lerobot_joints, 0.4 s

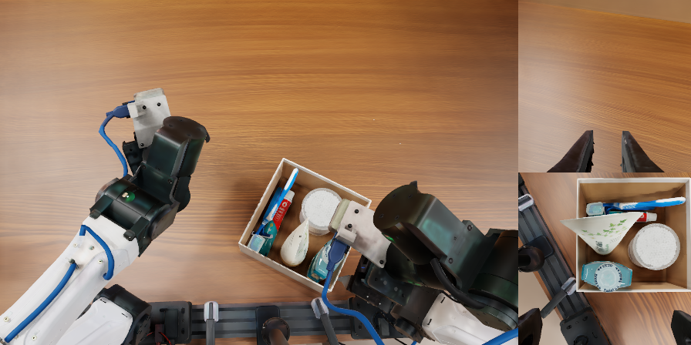R joints 53 47 67 -84 -3 -9, 86 -122 261, 22 38 -90, 87 -49 0, 82. L joints -32 63 44 -24 -39 -28, 311 185 214, 80 25 -55, 29 -96 -1, 20. Camera 3 22 890, 31 -1 -95, -3 -100 0
{"right_j1.pos": 52.7, "right_j2.pos": 47.0, "right_j3.pos": 67.3, "right_j4.pos": -84.4, "right_j5.pos": -3.5, "right_j6.pos": -9.3, "right_grip.pos": 81, "left_j1.pos": -32.2, "left_j2.pos": 63.3, "left_j3.pos": 43.6, "left_j4.pos": -24.5, "left_j5.pos": -39.2, "left_j6.pos": -28.1, "left_grip.pos": 20}

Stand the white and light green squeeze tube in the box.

{"right_j1.pos": 52.2, "right_j2.pos": 48.1, "right_j3.pos": 68.6, "right_j4.pos": -85.1, "right_j5.pos": -4.1, "right_j6.pos": -10.1, "right_grip.pos": 81, "left_j1.pos": -32.2, "left_j2.pos": 63.3, "left_j3.pos": 43.6, "left_j4.pos": -24.5, "left_j5.pos": -39.2, "left_j6.pos": -28.1, "left_grip.pos": 19}
